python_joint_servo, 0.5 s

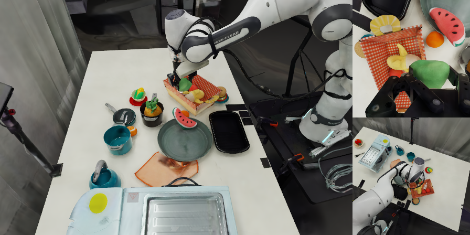R joints -5 28 -22 -94 5 115 47, 582 -280 175, -14 -4 -99, 96 26 -14, 65. Camera 813 492 843, -16 -65 -74, -97 24 0
arm.servo_j([-0.092, 0.492, -0.386, -1.649, 0.095, 2.008, 0.812])
arm.gripper.move(0.065)

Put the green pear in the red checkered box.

arm.servo_j([-0.188, 0.453, -0.412, -1.727, 0.172, 2.115, 0.742])
arm.gripper.move(0.025)
